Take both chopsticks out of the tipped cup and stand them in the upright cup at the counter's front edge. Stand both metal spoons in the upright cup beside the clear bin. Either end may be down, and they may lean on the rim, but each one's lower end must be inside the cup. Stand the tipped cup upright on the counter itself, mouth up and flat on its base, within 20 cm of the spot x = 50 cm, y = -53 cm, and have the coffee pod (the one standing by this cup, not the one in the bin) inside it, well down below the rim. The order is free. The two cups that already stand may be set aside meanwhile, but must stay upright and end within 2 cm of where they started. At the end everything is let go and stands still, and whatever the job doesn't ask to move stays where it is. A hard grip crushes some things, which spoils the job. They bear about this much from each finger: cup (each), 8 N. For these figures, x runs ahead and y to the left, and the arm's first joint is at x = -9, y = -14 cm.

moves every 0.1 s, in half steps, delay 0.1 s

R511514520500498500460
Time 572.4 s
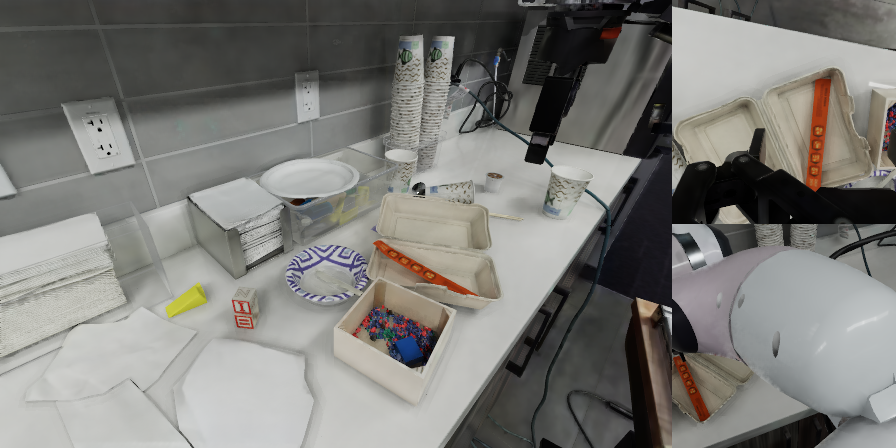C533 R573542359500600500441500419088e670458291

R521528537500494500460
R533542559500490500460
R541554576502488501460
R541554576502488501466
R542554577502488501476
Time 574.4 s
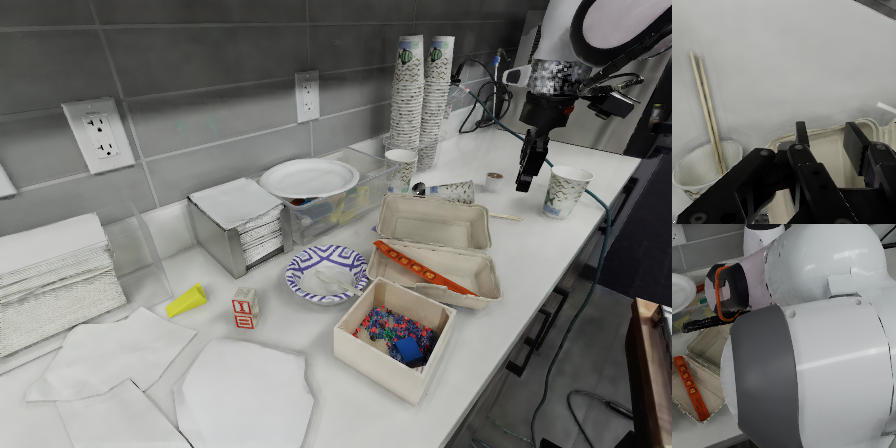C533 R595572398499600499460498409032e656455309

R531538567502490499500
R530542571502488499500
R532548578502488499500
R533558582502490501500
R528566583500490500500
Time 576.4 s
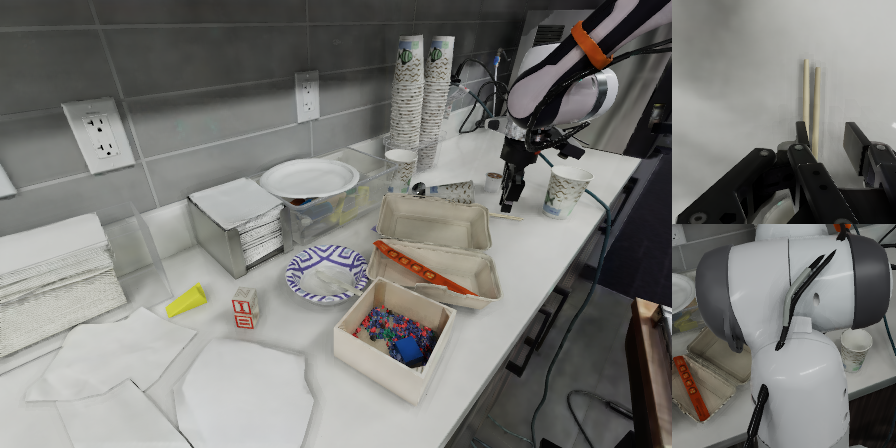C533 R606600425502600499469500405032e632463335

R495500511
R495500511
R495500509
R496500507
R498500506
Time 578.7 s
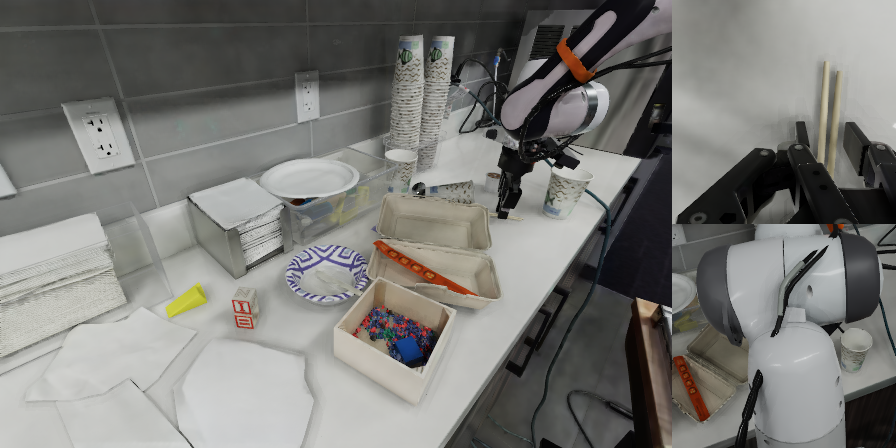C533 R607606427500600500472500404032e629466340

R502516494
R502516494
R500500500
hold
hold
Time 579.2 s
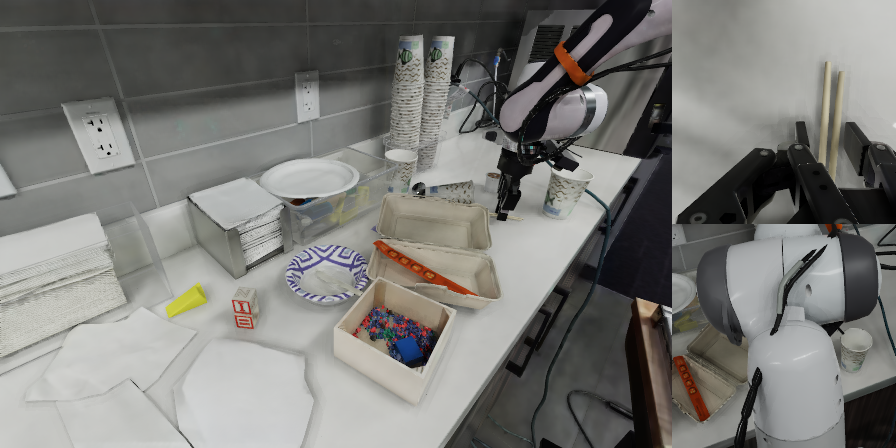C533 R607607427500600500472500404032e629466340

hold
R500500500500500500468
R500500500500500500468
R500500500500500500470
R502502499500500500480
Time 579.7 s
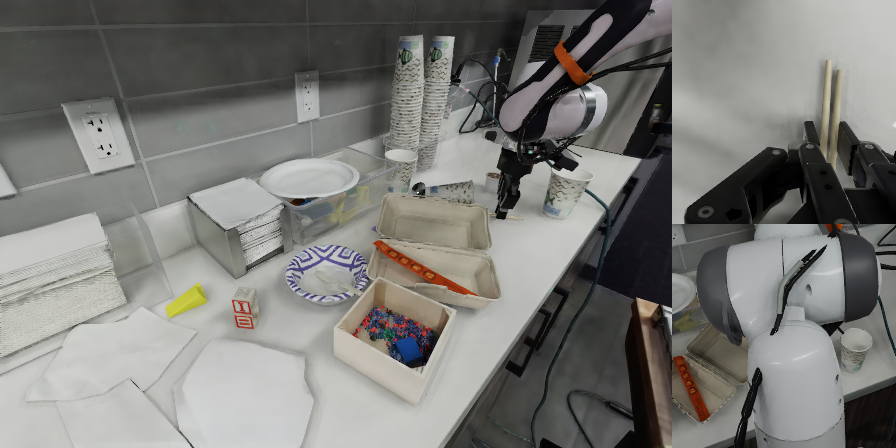C533 R607607428500600500472500404015e629466340

R502502499500500500490
R502502499500500500491
R502502499500500500491
R502502499500500500491
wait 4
R507484496496500491491
R514464496495500482491
R525436493490500468491
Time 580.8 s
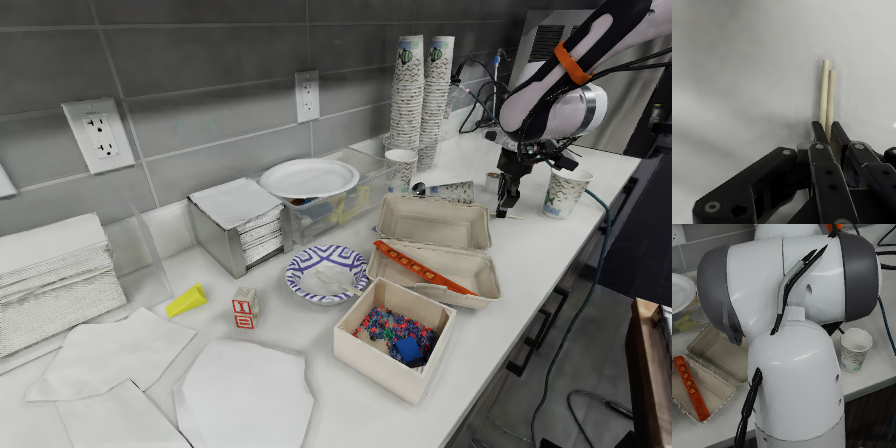C533 R607607428501600500472500404009e629466340

R532410490489500459491
R537388488487502452491
R541374487487504451491
R550368485490504449491
R558368486490504449491
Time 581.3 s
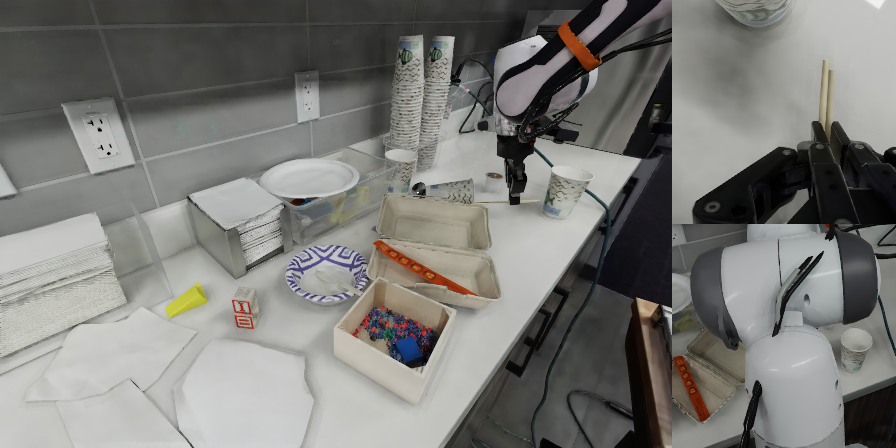C533 R613594426524597491474498403009e629465337

R565372485492504450491
R567374486493506452491
R560386488496506457491
R553398490498504462491
R537424494501504473491
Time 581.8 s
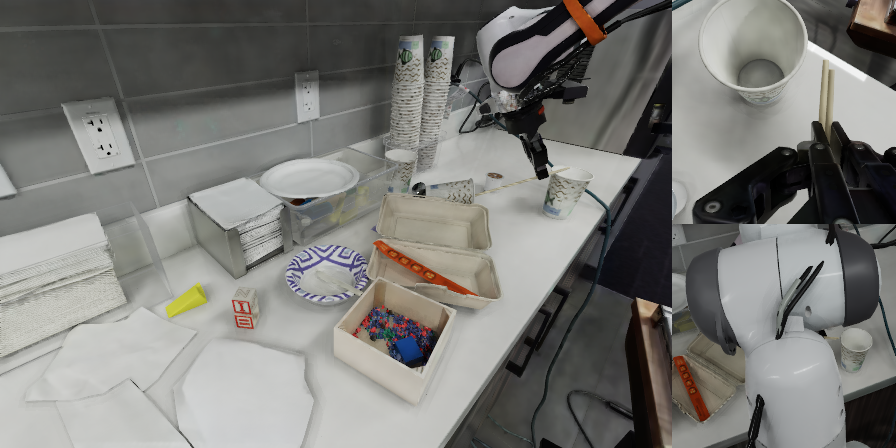C533 R622576423548586484474496403009e629463335

R524444495504504480491
R516458496504504487491
R513464498505504489491
R511466499505504489491
R511466499507504491491
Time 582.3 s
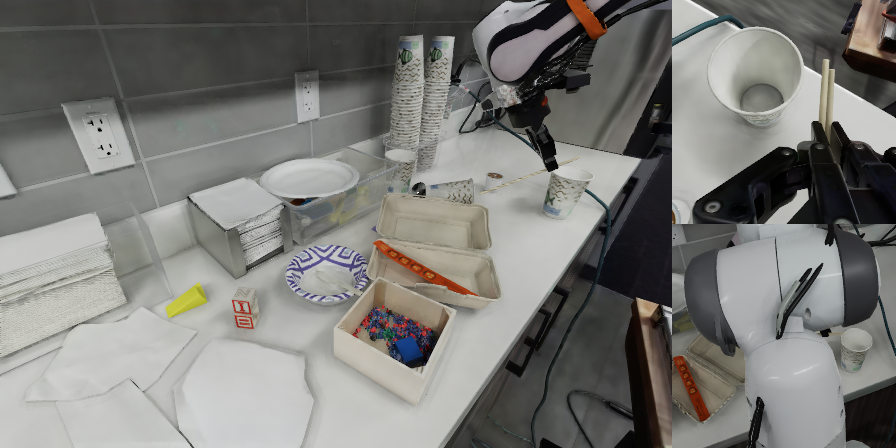C533 R625572422554582482474496403009e629463334

R506472500506504493491
R505480497503504497491
R503488497
R502496499
hold
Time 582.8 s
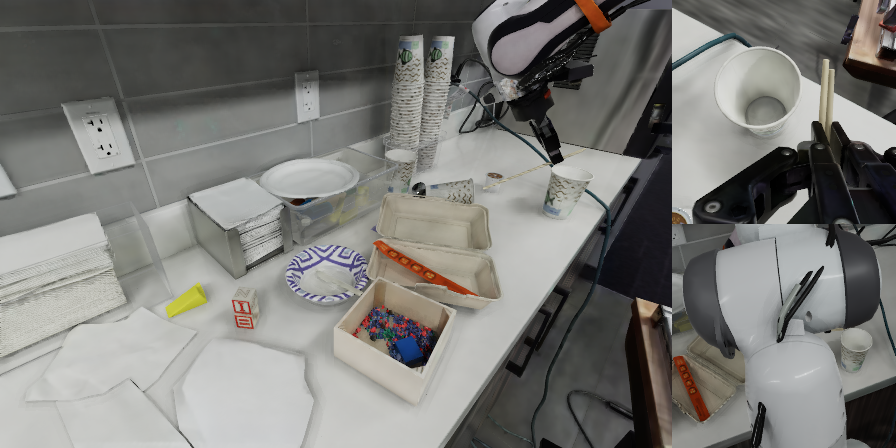C533 R626568422556581483472500404009e630463333

hold
R500504500
R500504500
R500504500
R500504500
R500504500
R500504500
R500504500
R500504500
R500504500
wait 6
R518480501499502496492
R537460500497504489492
R567426498493508479492
R587400500491512474492
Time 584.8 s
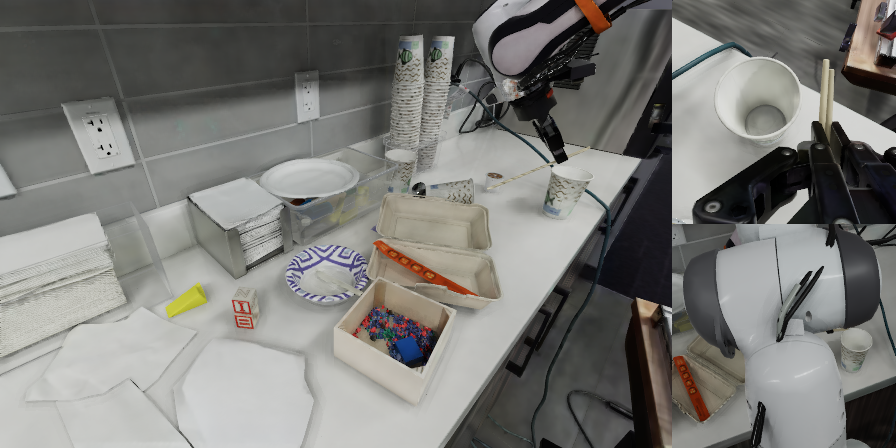C533 R629566421559578481471499404009e630463333

R601384502489514472492
R608376502486514469492
R612386501485516466492
R612396503485516465492
R596436505485514466492
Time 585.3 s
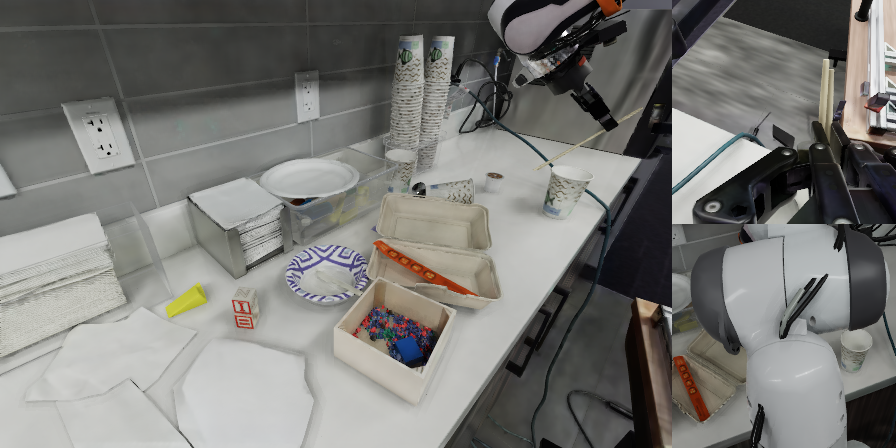C533 R647549421570565471462499407009e631463334

R583468509486514469492
R553516511488510476492
R530550513490506483492
R506572514493502488492
R493586519498500493492
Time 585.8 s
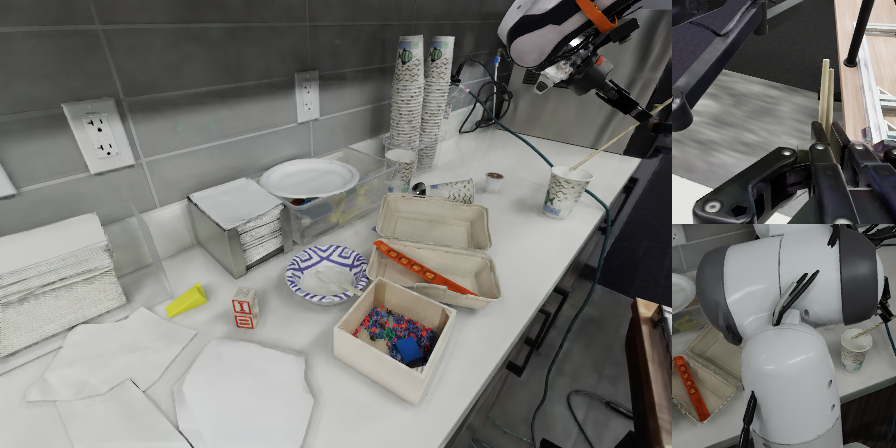C533 R662545420577550460454499411009e629466340

R487576517
R484574512
R483566510
R483562510
R485554508503504503492
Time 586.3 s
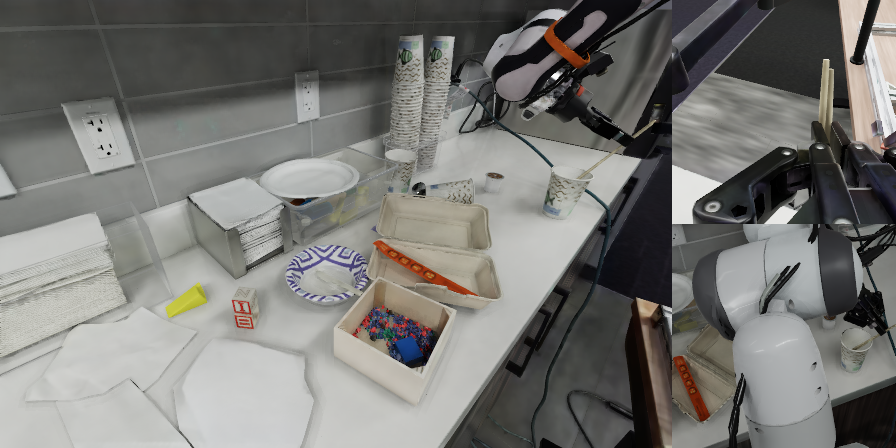C533 R661558422579547461456499410009e623471345

R488542507503504503492
R488536507503504503492
R488532507505504506492
R485530508505504506492
R487528509505504506492
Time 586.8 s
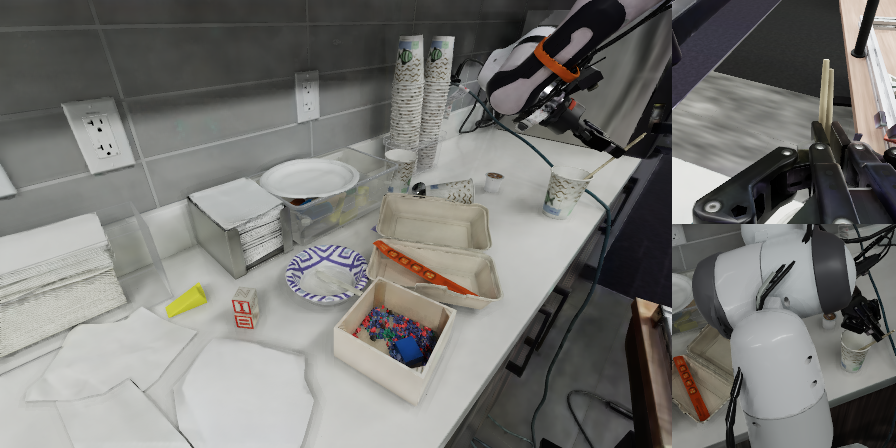C533 R660564423579546460456499410009e620474348

R487528509505504506492
R487530509503502503492
R487526509503502503492
R488520507503504503492
R490516507505504506492
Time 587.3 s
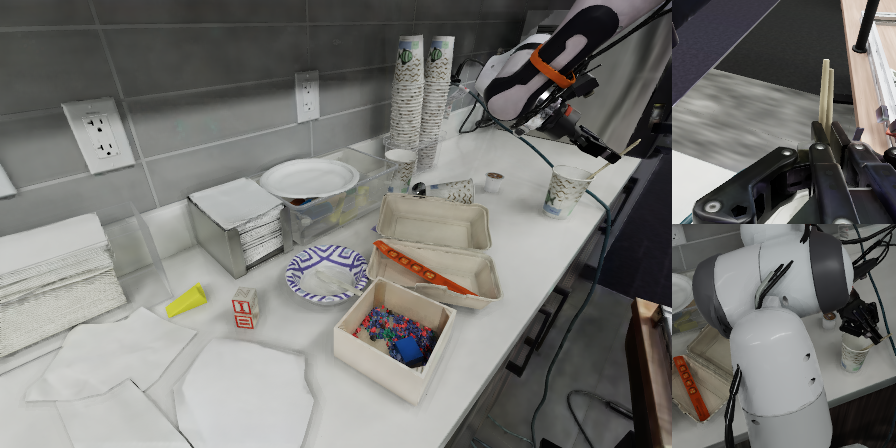C533 R659567423580546461456499410009e619475349

R490512507505504506492
R491510508505504506492
R490508505505504506492
R492506506
R494504505
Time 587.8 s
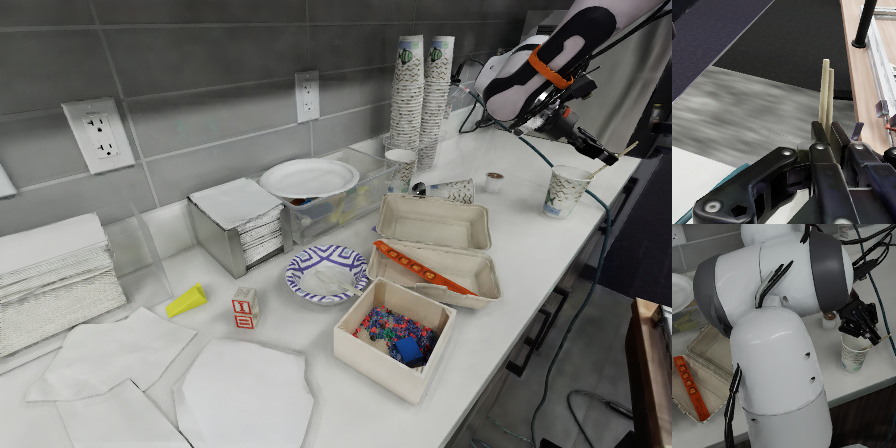C533 R658569424578548460455500411009e619475349

R498504501
hold
hold
hold
hold
R498498501500500500540
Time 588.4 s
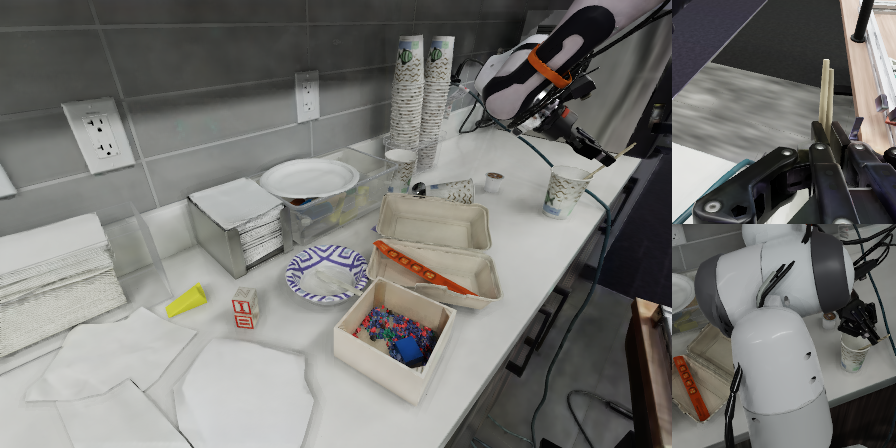C533 R658569424578549460454500411009e620476350

R495496503500500500540
R480488511500500500540
R467480520499498502540
R449476533502498509540
R438474542502496515538
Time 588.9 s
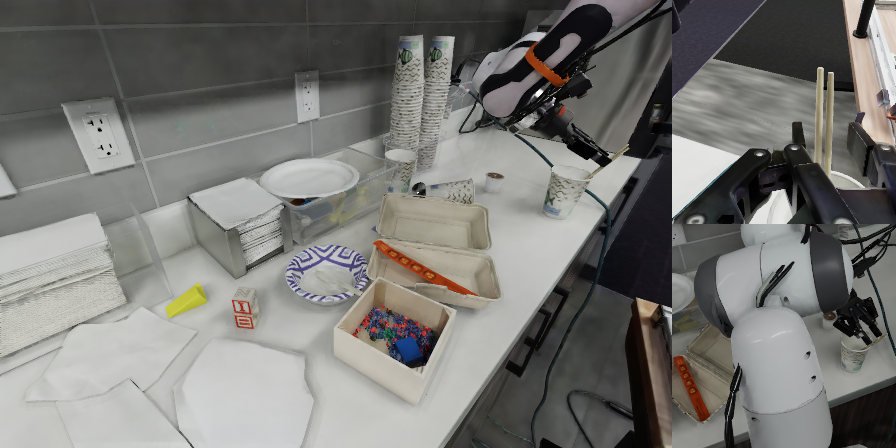C533 R655569426577551462455501411041e619476350

R435482552505494526529
R440492558507490535520
R444504563508488544511
R450512567509484548500
R450512567510484551500
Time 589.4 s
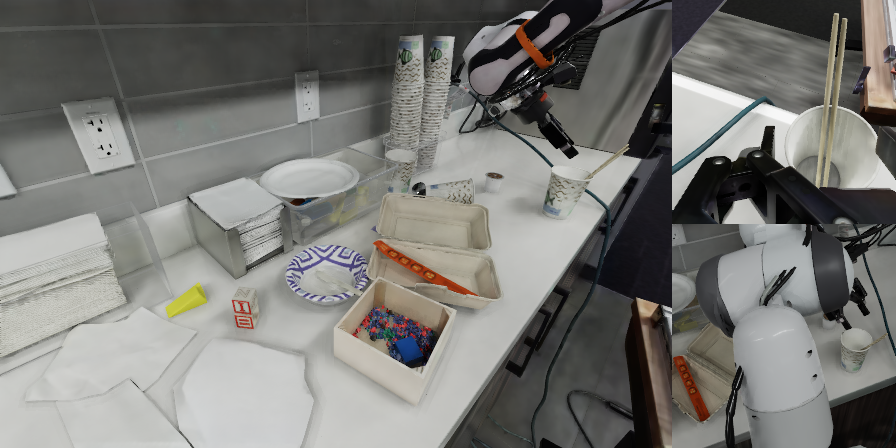C533 R643569437568567469459499409075e620476351

R448510564512484551500
R447510562514482554500
R445510559514482554500
R444510557514480554500
R444512557514480552500
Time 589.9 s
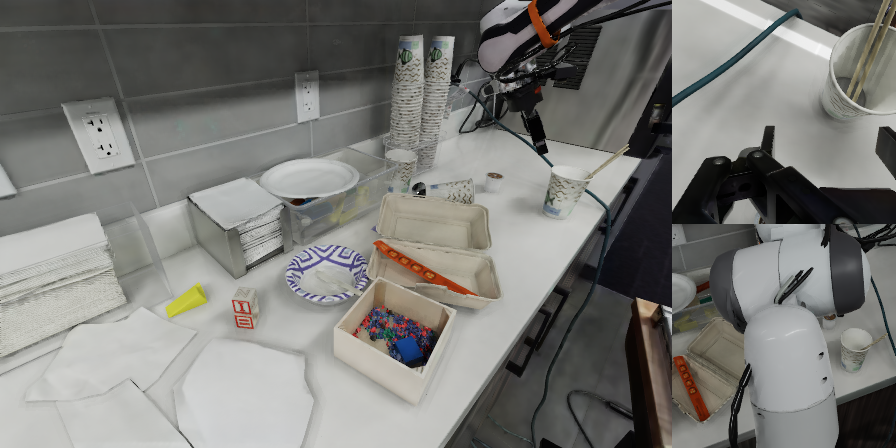C533 R632573451544588482467497406075e625475352

R446522551514480552500
R449534546514480552500
R466528524508484536500
R476536510506484529500
R479542502505484524500
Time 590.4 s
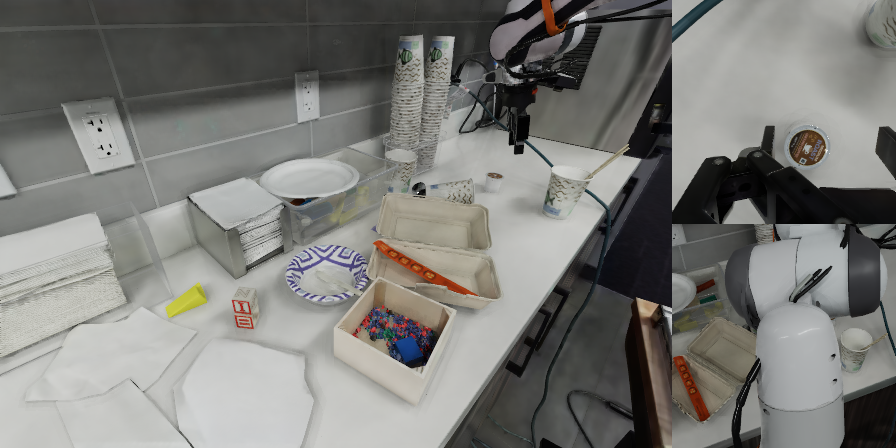C533 R624577462518598493474498403075e629475354

R475546499507484525500
R482544497506486523500
R487540494505488518500
R491534493502488515500
R492528491503490511500
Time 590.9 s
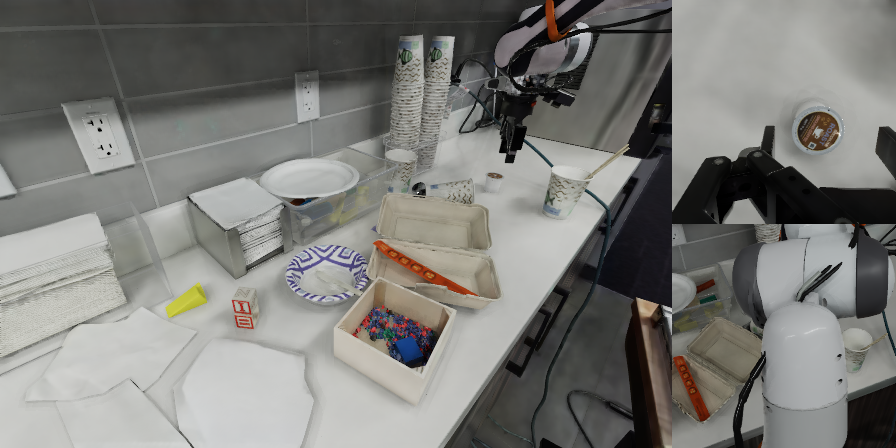C533 R620585465503600499479499402075e632475355

R493526494502490509500
R493526494502490509500
R493526494502488509500
R493526494502488509500
R496520491503490505500
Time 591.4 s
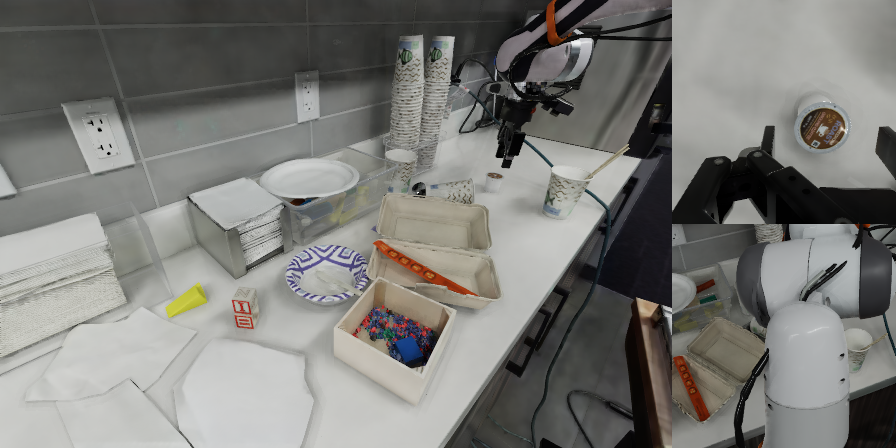C533 R619588466497600500480499402075e632475356

R498514491501492502500
R499510489499492502500
R499508489499492502500
R499508489499492502500
R501508490500492500500
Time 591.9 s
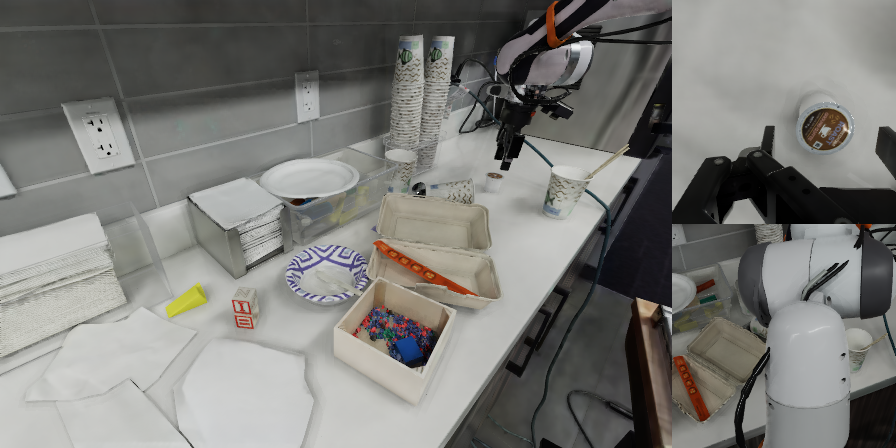C533 R618590466495600501481500402075e633475356

R501506490500492500500
R500504492
R500500494
R499496496
R499494498
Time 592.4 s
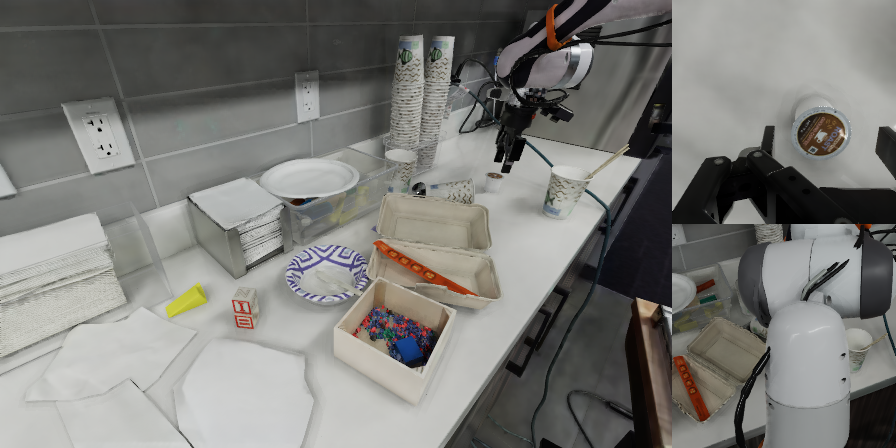C533 R618591465495600500484500401075e633475356

R499494498
R499494498
R499494498
R499496498
hold
hold
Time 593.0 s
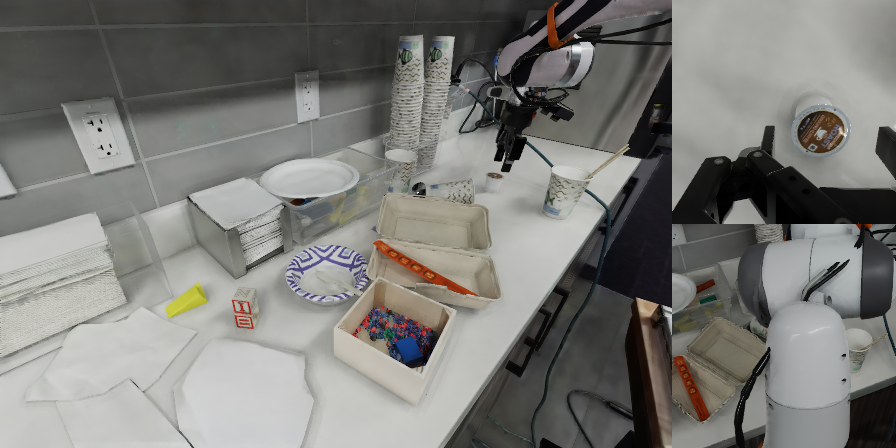C533 R618590465495600501485500401075e633475356

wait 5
R502510501
R502520501
R502520501
R501524504
R500526508
R497528510
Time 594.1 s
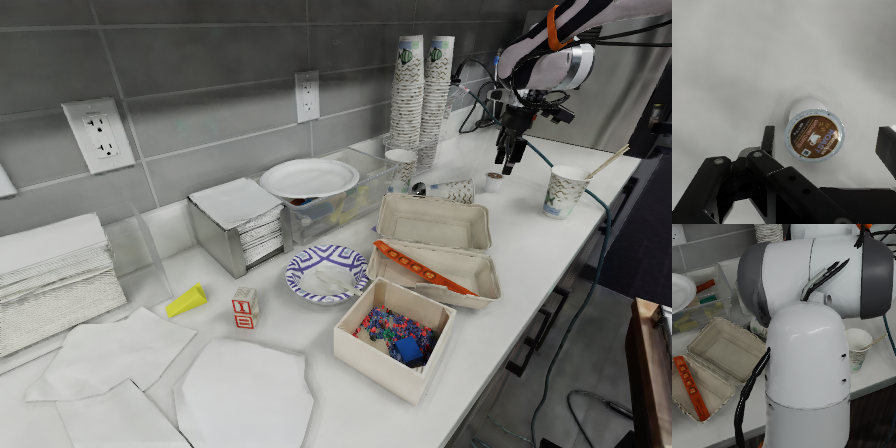C533 R618592463495600500485499401075e633475356

R497528510
R499530512
R499532512
R499528512
R499524512
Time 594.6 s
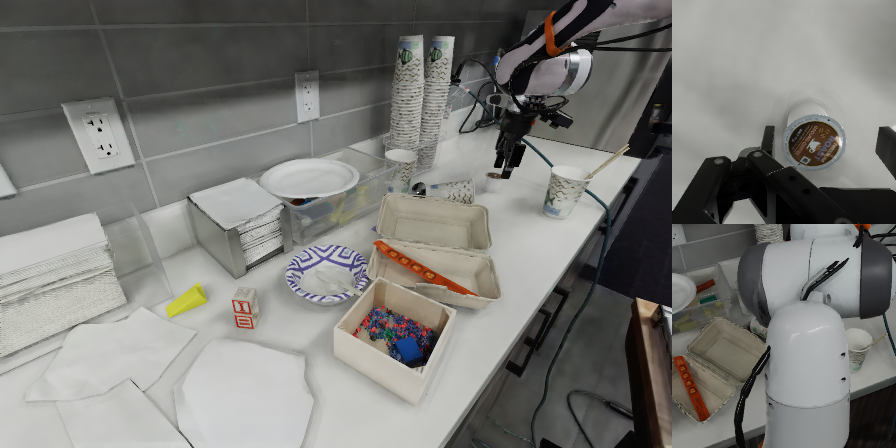C533 R618595463495600500484499401075e632476356

R498518514
R500514515
R500512515
R501510513
R499508510
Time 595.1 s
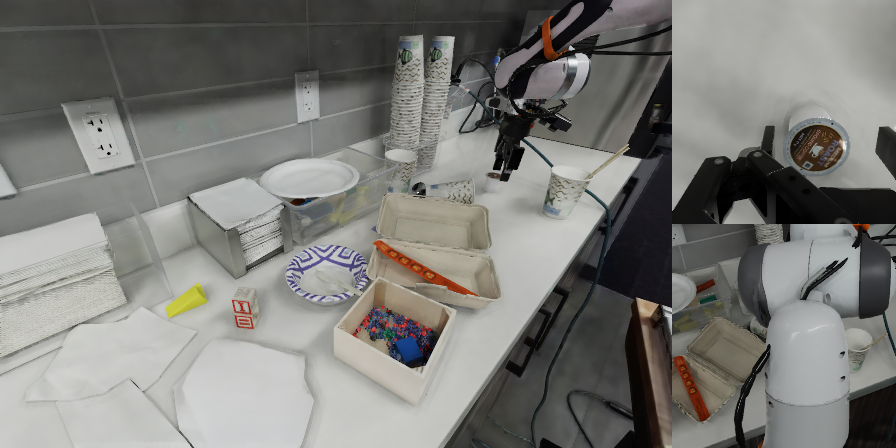C533 R618597463495600500484500401075e632477357

R499504510
R500500508
R500498506
hold
hold
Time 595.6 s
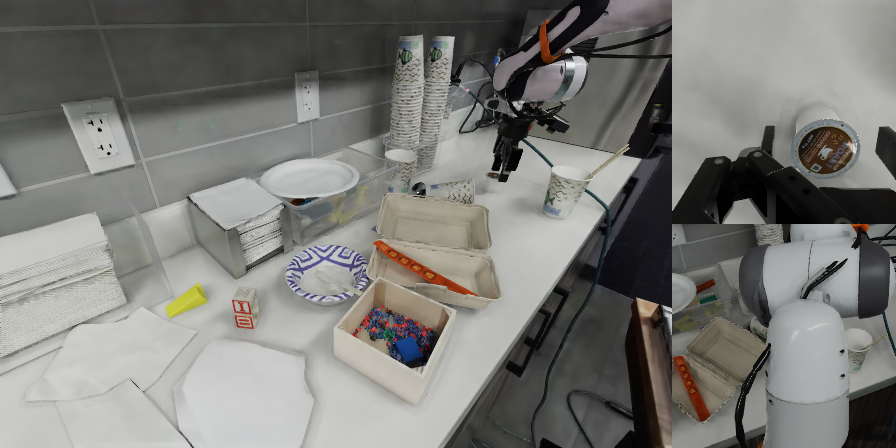C533 R618598465495600501484500401075e632478358

hold
R499500496
R499500496
R501500496
R501500496
R501500496
R501500496
R501500496
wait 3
R501498498500500500460
R501498498500500500460
R501498498500500500460
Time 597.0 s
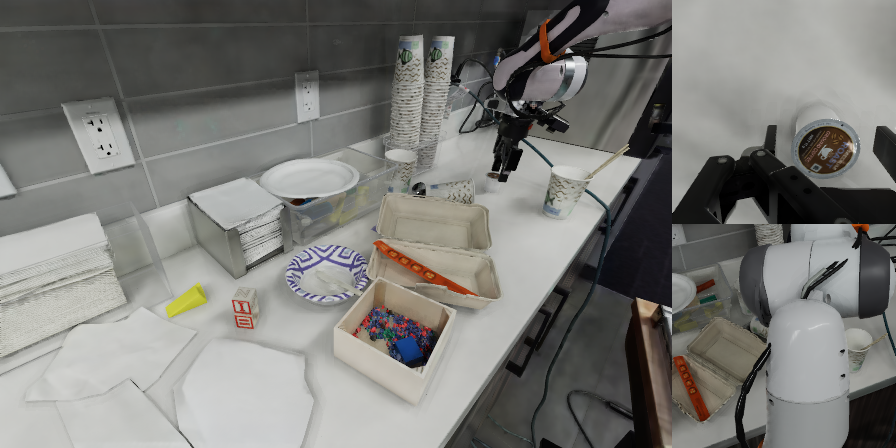C533 R618598465495600500484500401072e632478358

R501498498500500500460
R501498498500500500460
R501498498500500500460
R501498498500500500460
R501498498500500500460
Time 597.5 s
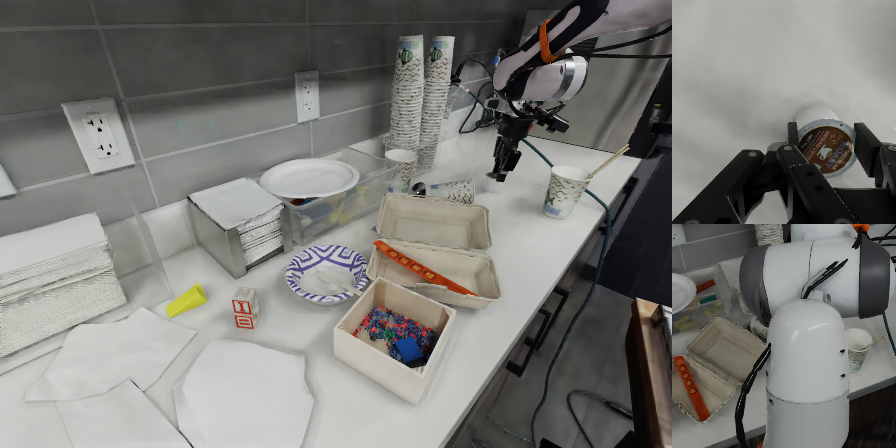C533 R618598465495600500484500401044e632478358

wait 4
R497492497
R493484496
R477476487501500504490
R459470478502502509490
R436472461502502513490
R422476446503502518490
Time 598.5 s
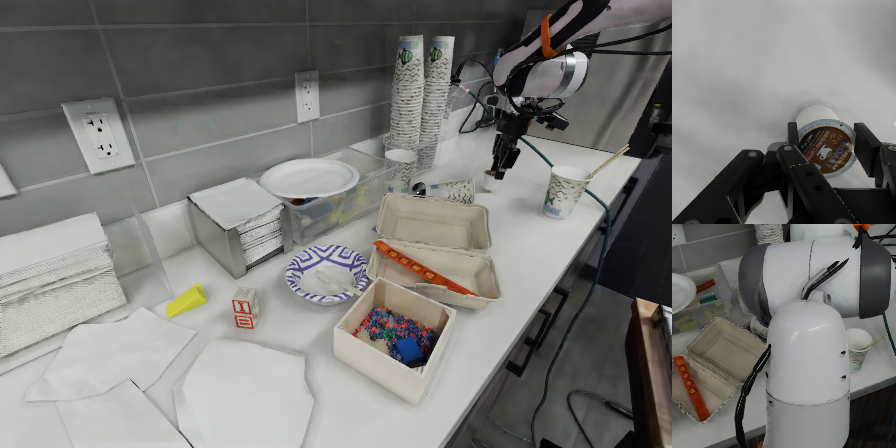C533 R615595464493600501484499401044e632476357

R437484451504502514490
R452488442506502516490
R466492432508502517490
R482498418508502521490
R494500411508500521490
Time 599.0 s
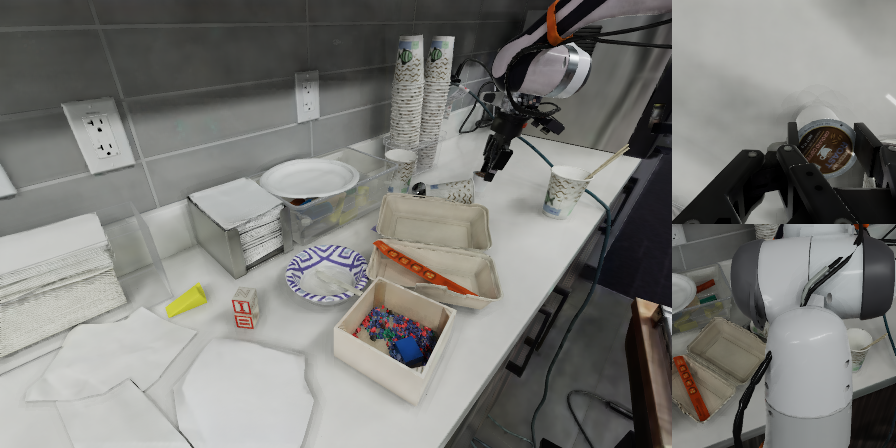C533 R605593456483599500484498401044e633472352

R505498424508500515490
R506498435509502513490
R501496446509502513490
R497498453509502513490
R499500460507500510490
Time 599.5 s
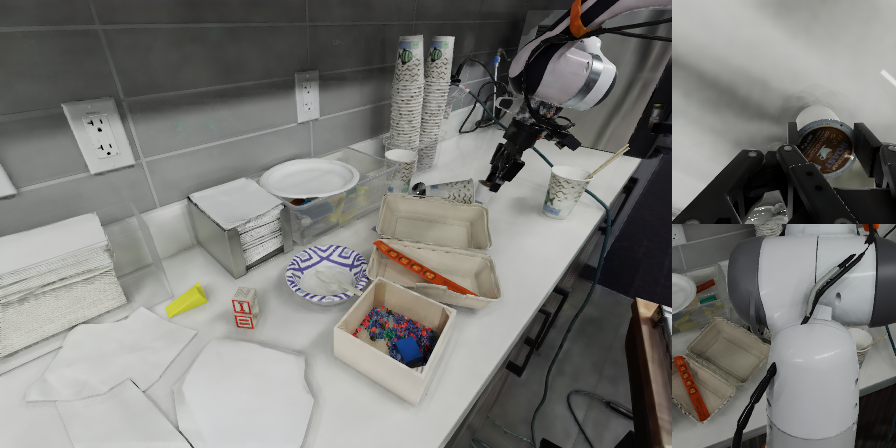C533 R603594441471596502484497401044e637466343

R501498473507500506490
R501498482507500506490
R498498487507502506490
R498498487507502506490
R498500487507502504490
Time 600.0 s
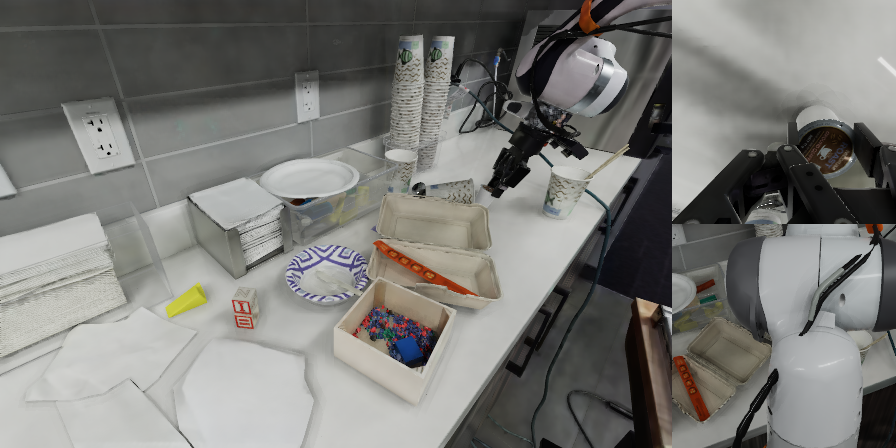C533 R602595436466594502485497401044e638464340

R498500487507502504490
R499498489507502504490
R502496494508502502490
R504496499506502500490
R505494504506502500490
